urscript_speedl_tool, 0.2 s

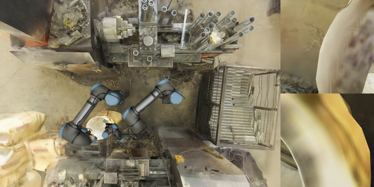R -386 1547 -520, 1 100 1, 100 -1 -6, 54. L -709 1531 -589, 0 100 1, 94 0 35, 40. Camera 2112, 1 100 -4, 100 -1 0

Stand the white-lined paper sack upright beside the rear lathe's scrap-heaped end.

speedl(in_tool([0.000, 0.001, 0.058, 0.00, 0.00, 0.00]), a=5) # right
rq_move(213) # right
speedl(in_tool([0.000, 0.001, 0.061, 0.00, 0.00, 0.00]), a=5) # left
rq_move(254) # left
